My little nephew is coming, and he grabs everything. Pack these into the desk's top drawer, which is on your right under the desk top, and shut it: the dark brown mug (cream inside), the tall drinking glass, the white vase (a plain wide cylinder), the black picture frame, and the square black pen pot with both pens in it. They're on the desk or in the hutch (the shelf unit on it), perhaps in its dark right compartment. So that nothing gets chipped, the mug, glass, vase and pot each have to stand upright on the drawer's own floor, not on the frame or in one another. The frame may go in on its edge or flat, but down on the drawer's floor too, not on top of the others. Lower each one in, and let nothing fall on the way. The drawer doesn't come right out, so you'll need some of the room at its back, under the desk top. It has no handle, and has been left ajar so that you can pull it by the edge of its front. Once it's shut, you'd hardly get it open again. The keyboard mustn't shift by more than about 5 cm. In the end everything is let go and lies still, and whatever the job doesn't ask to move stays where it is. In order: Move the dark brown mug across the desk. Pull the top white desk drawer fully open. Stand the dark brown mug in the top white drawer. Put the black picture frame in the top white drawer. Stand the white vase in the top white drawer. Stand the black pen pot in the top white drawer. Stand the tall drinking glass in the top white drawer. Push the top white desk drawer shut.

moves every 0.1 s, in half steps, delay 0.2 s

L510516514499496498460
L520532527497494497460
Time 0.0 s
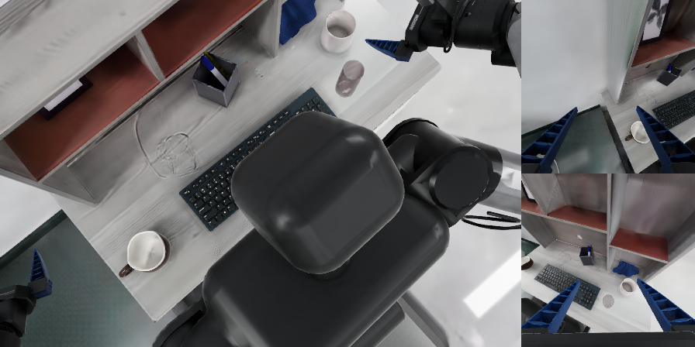C579 R556714369428559537544497590101e627690285 L387716254475558577595498532101e447709168

L535552548495492495460e513494488
L543564563494488493471e510494491
L556580571491486492483
L558582581493484491494
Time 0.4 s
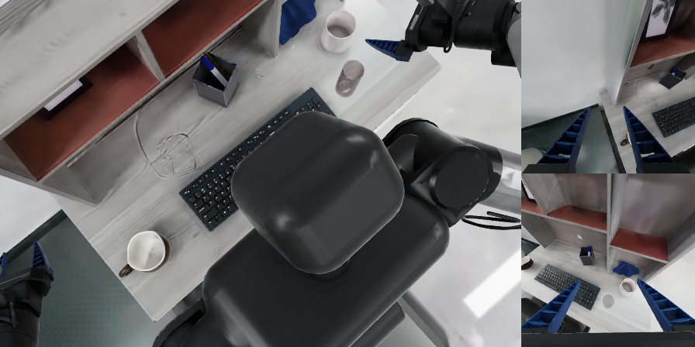C579 R556714369428559537544497590101e627690285 L391724261471561574592496539050e449710168

L566586579495488491500
L570588572495492491500
L576592547495500489500
L579590528497508488500
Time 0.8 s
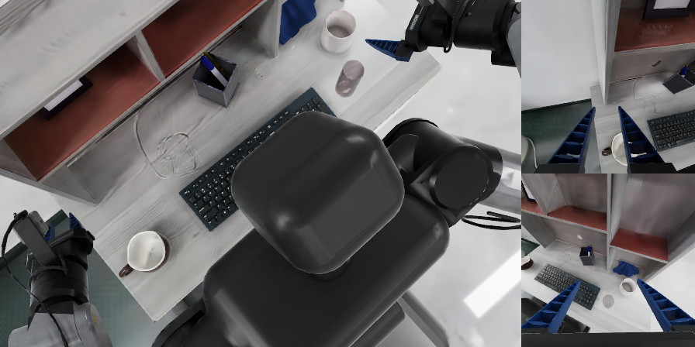C579 R556714369428559537544497590101e627690285 L403744277466567566586493551039e450716172

L579592492497518488500
L579596465494526487500
L576596439492528488500
L573588429493532490500
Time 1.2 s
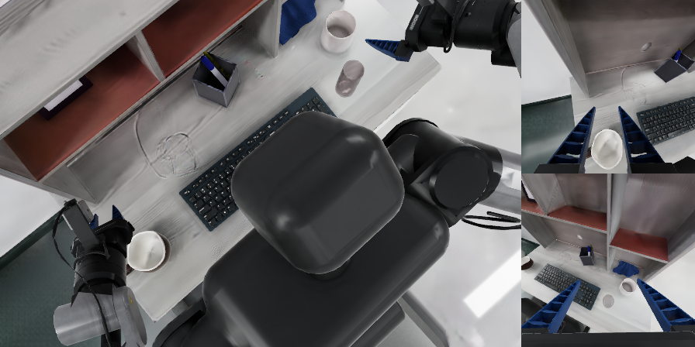C579 R556714369428559537544497590101e627690285 L418759279478570568590488542039e456720173

L567580429493530490500
L558570434491528492500
L547558447494522493500
L542548457495516495500
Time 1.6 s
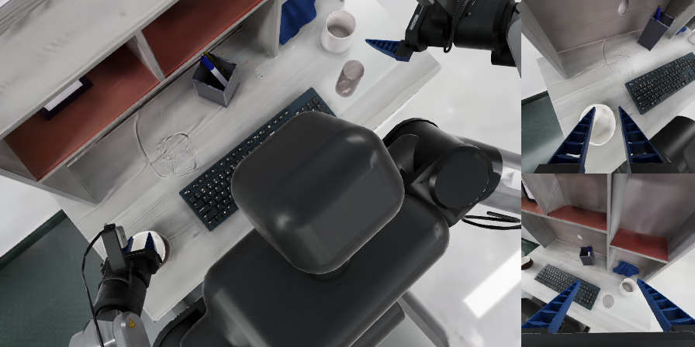C579 R556714369428559537544497590101e627690285 L433776267498573568597484520039e461711163

L531534470497512497500
L521524479497508497500
L507514490
L503506495
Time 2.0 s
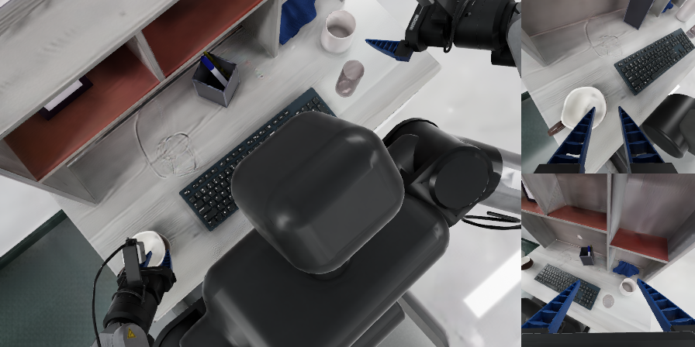C579 R556714369428559537544497590101e627690285 L440785259509575565598482508039e461706160

hold
hold
hold
L498522509
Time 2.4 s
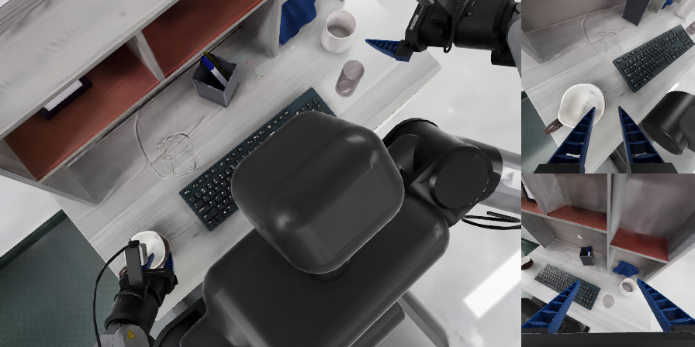C579 R556714369428559537544497590101e627690285 L441786258509576565598481508039e461707161

L497546520
L498550523
L500546523
L501536516
L502526514
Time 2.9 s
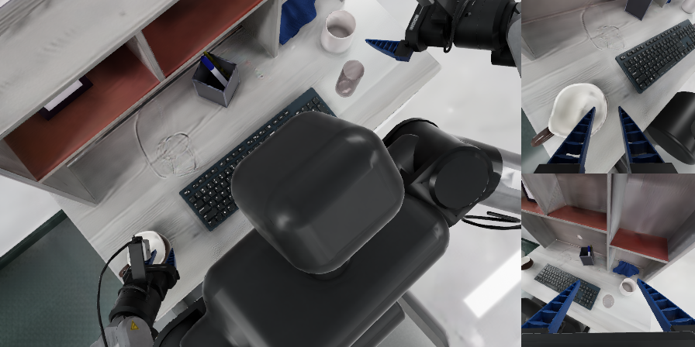C579 R556714369428559537544497590101e627690285 L441794261509576565598481508039e461712164

L500512508502500499461
L499504504502500499461
L499500502500500500477
L499500502501500502494
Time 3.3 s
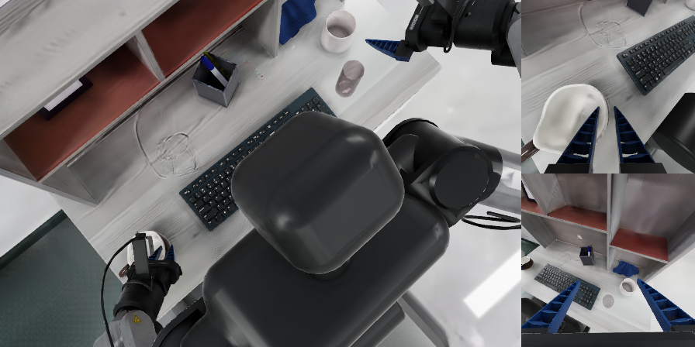C579 R556714369428559537544497590101e627690285 L441799263510575565598481508016e461716166

L498500501501502502495
L500500500500500500495
L500500500500500500495
L500486500
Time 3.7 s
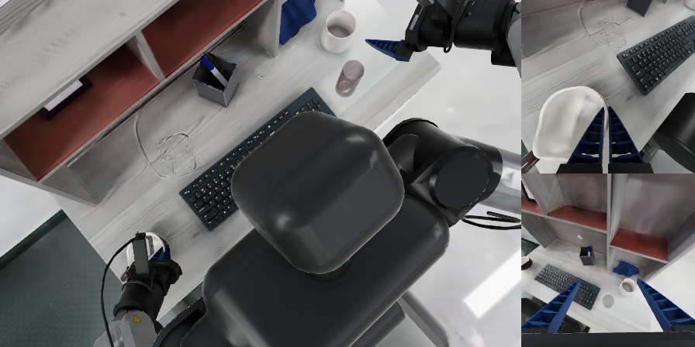C579 R556714369428559537544497590101e627690285 L441799263510575565598481507006e461716166

L500472500
L499460502
L498460501
L498476501
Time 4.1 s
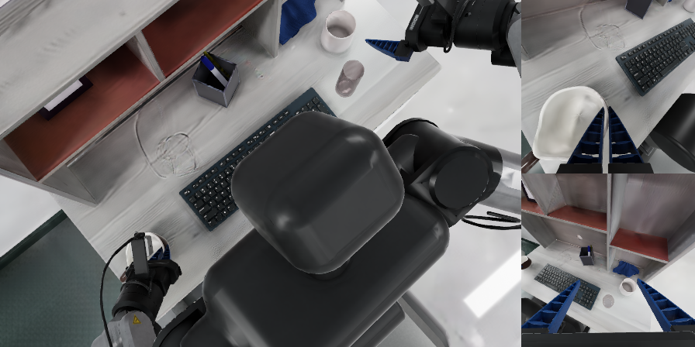C579 R556714369428559537544497590101e627690285 L441795263510575565598481508006e461714165

L498492501
hold
hold
hold
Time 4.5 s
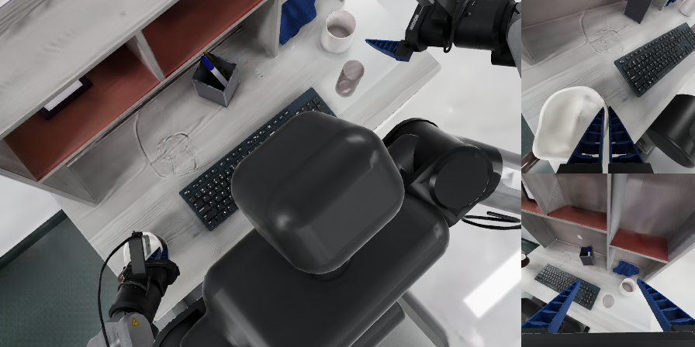C579 R556714369428559537544497590101e627690285 L441792263510575565598481507006e460713164

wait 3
R508522498495502495460 L508492521504506501495
R515542494491504490460 L514486542509512504495
R524570489485506485463 L523478573516520504495
R529586485481508483482 L530476589518526505495
R536602481477510477493 L536476604515530502495
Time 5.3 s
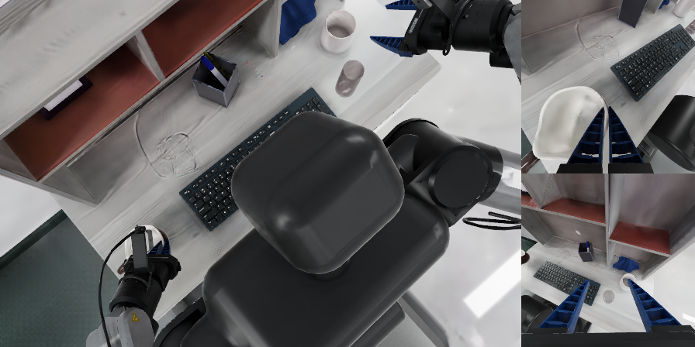C579 R559722369433565536546499589058e628689284 L444789270514572568599483498006e457716169

R542612480476512474500 L542478611510534499495
R543618475474512474500 L544482618506538500495
R543616475476512476500 L546488618502538501495
R545616475476512476500 L548492611502536501495
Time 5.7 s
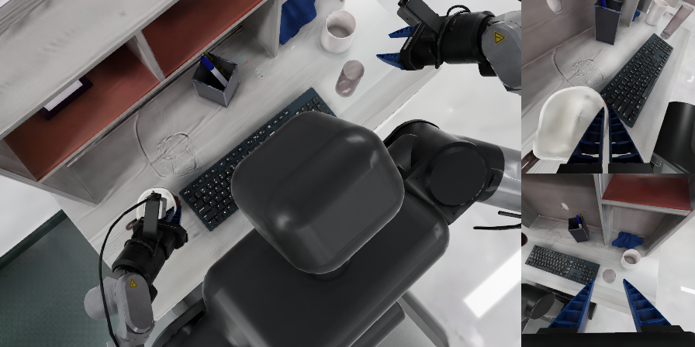C579 R566741365447579530553504585051e628686285 L451786289528567569596484477006e450723181

R544616473476512476500 L547496607502534501495
R544614471478512473500 L544502589500528500495
R542612471478510475500 L539502578500524500495
R542610471480510474500 L530516556500518500495
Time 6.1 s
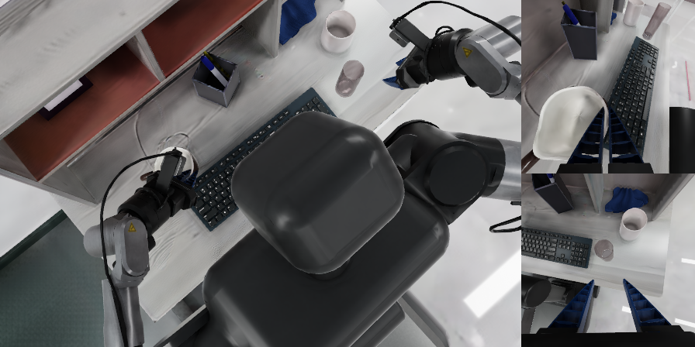C579 R576765361465592520562507578051e629685291 L460785310543567560587485454006e442730205

R542608473482512474500 L522528542502512499495
R536598473483510478500 L512540520
R533586476486508479500 L505542509
R526570480489508482500 L502538501
